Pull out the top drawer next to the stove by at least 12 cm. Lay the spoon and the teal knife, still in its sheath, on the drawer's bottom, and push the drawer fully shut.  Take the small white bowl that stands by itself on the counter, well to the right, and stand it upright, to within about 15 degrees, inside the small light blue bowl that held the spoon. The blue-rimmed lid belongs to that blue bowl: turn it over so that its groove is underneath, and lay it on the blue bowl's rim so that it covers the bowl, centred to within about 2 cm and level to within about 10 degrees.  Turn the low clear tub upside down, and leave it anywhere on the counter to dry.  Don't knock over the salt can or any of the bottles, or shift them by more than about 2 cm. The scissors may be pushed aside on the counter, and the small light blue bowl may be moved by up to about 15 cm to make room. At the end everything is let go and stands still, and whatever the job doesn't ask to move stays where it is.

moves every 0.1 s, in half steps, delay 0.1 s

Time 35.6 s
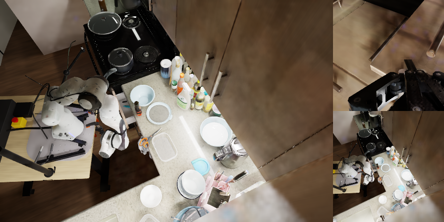C562 R423885429524544586480415549000e407741405

R628498546535546500500
R617498542533542501500
R608496541532538499500
R593496535528530499500
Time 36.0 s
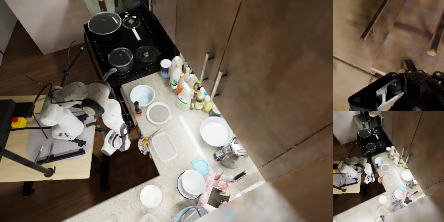C562 R438885435543532585487409540000e409746401

R579496528524526496500
R568496523521522498500
R566494522520520496500
R550494516516514497500
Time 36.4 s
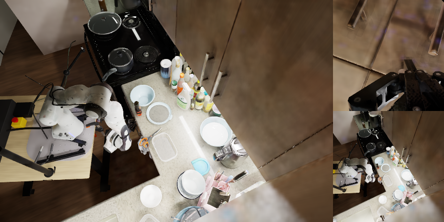C562 R447886439553524581489407535000e411751400

R537494510513508499500
R534492509511506500500
R534492509509504501500
R532492510507504501500
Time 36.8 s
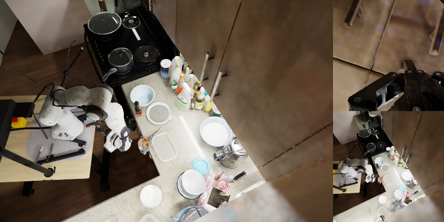C562 R447886439555522581489406532000e411752399

R532492510507504501500
R532492510506504500500
R532492510506504500500
R503486477501494502500
R472480444494486502500
R442474414487476505500
R413466398483470507500
R408446395478468509500
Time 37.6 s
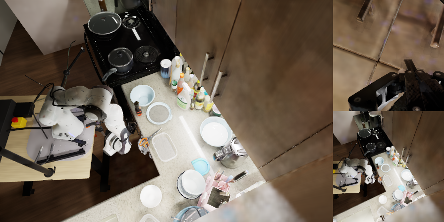C562 R442886428549527583487408538000e410750397

R410430399474470511500
R431394399461476514514
R453366398447480518509
R472334401437484520514
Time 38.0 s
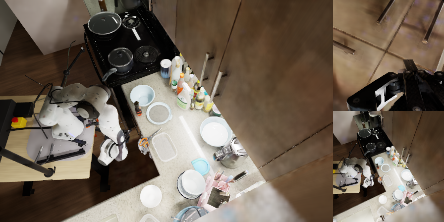C562 R432879408537545581486416552013e402736397

R483312407433488522505
R491306411432490520513
R492312410432494520507
R506334402433498517510
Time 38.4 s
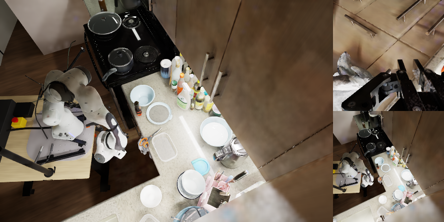C562 R433857389523576561489440579025e379711402

R522354393434500513505
R545384381432502509508
R565410371432502509500
R586436360430504510506
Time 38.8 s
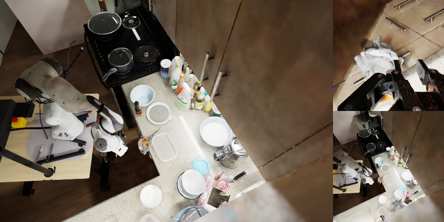C562 R438838370516594531491470595034e356699399

R606454349427504513500
R619466339424504515505
R625476332423504517500
R630482328421504518505
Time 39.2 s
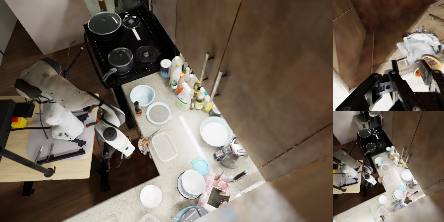C562 R451830349512599498493503600040e360701401

R630486324421504518500e661576547
R623496329431504516500e657588534
R613508335442504511500
R596528347462502507500
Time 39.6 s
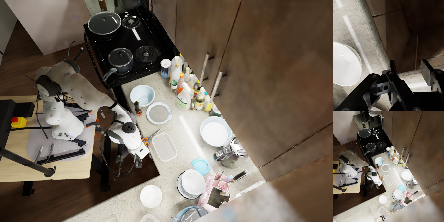C562 R467828327505594467494534594043e378709405

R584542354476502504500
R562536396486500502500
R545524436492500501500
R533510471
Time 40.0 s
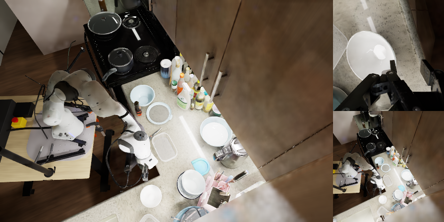C562 R474834309501590457494543590043e391719404

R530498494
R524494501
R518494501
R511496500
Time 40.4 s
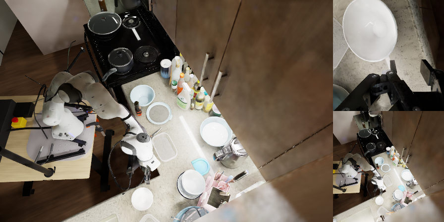C562 R477833309502590456494544589043e394722403

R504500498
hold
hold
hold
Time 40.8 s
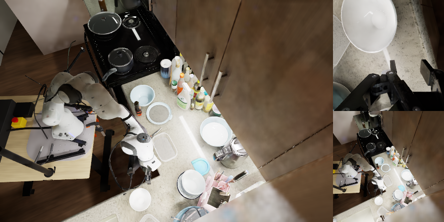C562 R478833308502590456494544590043e394722402

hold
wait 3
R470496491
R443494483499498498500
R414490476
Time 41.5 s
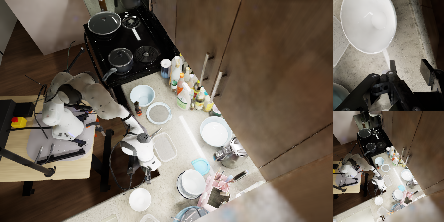C562 R476834307501590456493544590043e393721402

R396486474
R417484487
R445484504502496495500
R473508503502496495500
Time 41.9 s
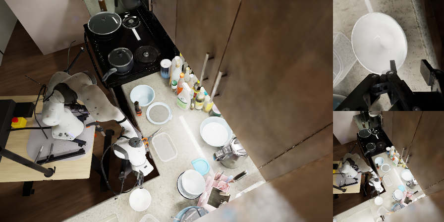C562 R465833302501590457494543590043e391719400

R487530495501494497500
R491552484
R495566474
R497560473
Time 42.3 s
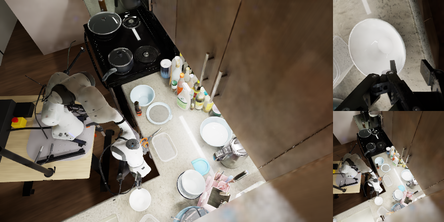C562 R463838301502591458493542591043e391719398

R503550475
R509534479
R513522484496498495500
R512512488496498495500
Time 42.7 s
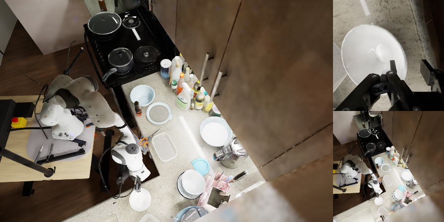C562 R462845298501591458493542590043e393723396

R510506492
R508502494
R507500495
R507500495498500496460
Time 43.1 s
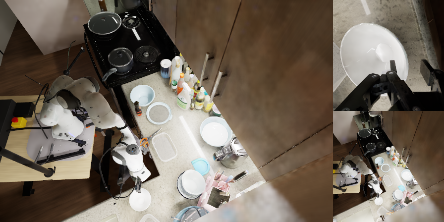C562 R463845298501591458492542590043e394724395

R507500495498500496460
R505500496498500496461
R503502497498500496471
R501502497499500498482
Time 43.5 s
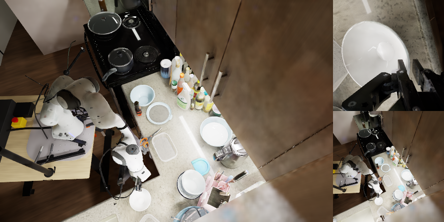C562 R464845297503590457493543590008e394724395

R498502501500500500492
hold
R497502503
R497502503
R497502503
R497502503
R497502503
R497502503
R497502503
R497502503
R497502503
R497502503
R497502503
R497502503
R497502503
R497502503
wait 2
R495468509
R491434515
R491406530
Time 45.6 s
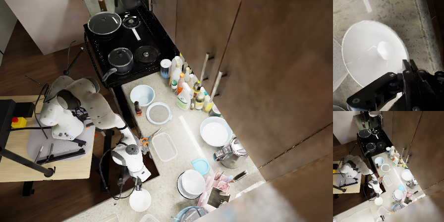C562 R463845298503590457493543590005e393722396

R494378542
R501376574
R504386602
R510408637
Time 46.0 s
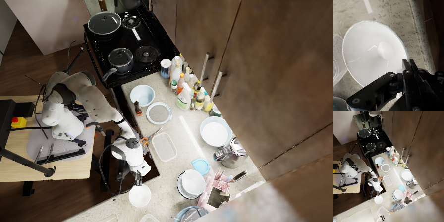C562 R464832306502590457491543590005e388716402

R515426659
R519436668
R519438670
R520440665498504494496
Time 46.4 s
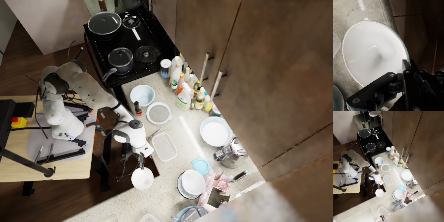C562 R468826332502590457490543590005e378709411

R519440663498504494496
R519446663500504494496e429464502
R520452665500504494496e440470497
R520456667500504494496
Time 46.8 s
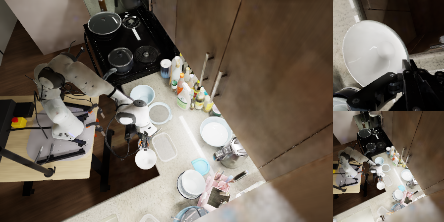C562 R471823360502590457490543590005e371705417

R523460668500506494496
R526462671498506494496
R531462671496506495496
R537462671496506495496
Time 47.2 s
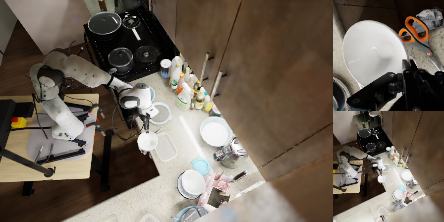C562 R473822389502591458490542590005e367704420

R542464671496506495496
R546468672496506495496
R549472673493508494496
R551476674493508494496
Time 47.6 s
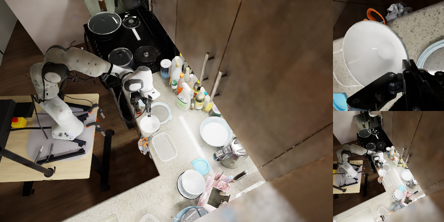C562 R475820418503591459489541591005e367706428

R555478677493508494496e540550581
R550478674493508494496e542554578
R544478670494508496496
R518478657494508496496
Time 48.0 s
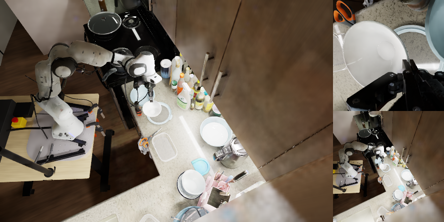C562 R477820446503591459489542590005e370711438

R497478647496508495496
R467476633495508493496
R446474625496508495496
R436472596498508494496
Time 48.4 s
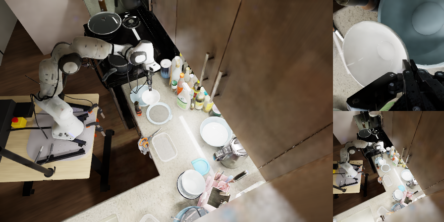C562 R471821468503590457489543590005e370715445

R433472572498508494496
R435470541500508494496
R432468518500508496496
R452466500500508496496
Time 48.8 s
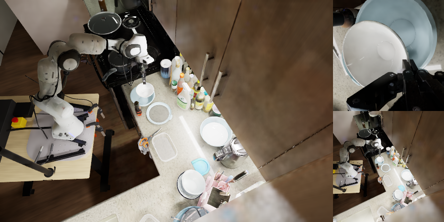C562 R460822480503590456489544589005e366714447

R472464490500508496496
R492464486500506494496
R502466484500506494496
R505468487500506494496
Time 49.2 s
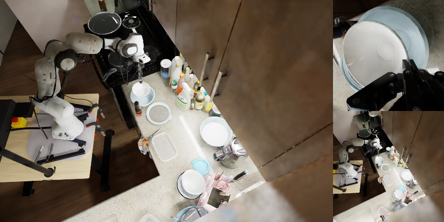C562 R456821480501590457490543590005e364712446

R508468488499506492496
R508470488498504494496
R506478489
R503488492
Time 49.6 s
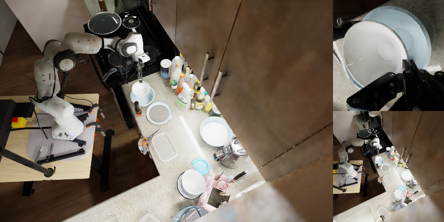C562 R456818479503590457493543590005e363711445

R503498497
R502504499
R503506501
R503506501
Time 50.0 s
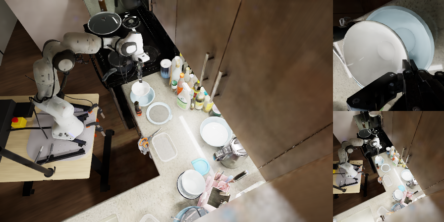C562 R456817478503590457493544590005e363710444

R503504503
R503504503
R503504503
R503504503
R503504503
R503502503
R504502505
R504500505
